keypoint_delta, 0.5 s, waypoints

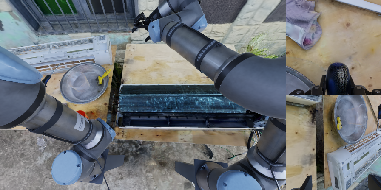R -44 499 572, -70 71 1, -71 -70 2, 87. L -623 642 368, 3 100 2, -91 2 41, 36. Camera 761, -4 91 42, 100 5 0

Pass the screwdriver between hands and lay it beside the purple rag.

R500500500503503500497496500 L449505439513498465446501492
